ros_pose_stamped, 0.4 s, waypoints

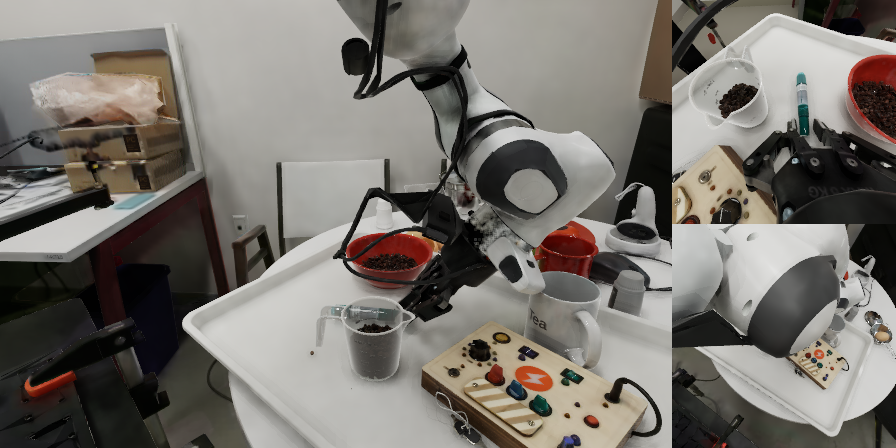R 571 -6 23, -39 55 -74, 81 58 0, 35. Camera 166 -343 403, 59 71 -39, 75 -66 -7
pose: {position: {x: 0.5714, y: -0.0059, z: 0.0227}, orientation: {x: -0.428, y: -0.829, z: -0.163, w: 0.321}}
gripper: {position: 0.0346}

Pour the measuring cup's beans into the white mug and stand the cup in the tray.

pose: {position: {x: 0.5697, y: -0.0052, z: 0.0504}, orientation: {x: -0.429, y: -0.830, z: -0.161, w: 0.318}}
gripper: {position: 0.0396}
